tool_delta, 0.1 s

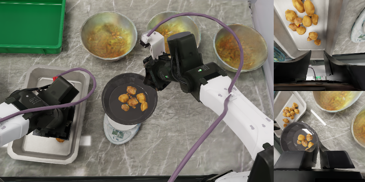R 84 719 326, -60 71 37, 67 20 72, 4. L -173 779 171, 1 99 15, 99 1 -14, 46. Camera 848, 7 93 37, 100 -8 0

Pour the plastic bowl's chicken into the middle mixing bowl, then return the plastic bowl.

R544575453478502486496 L500500500500500500501
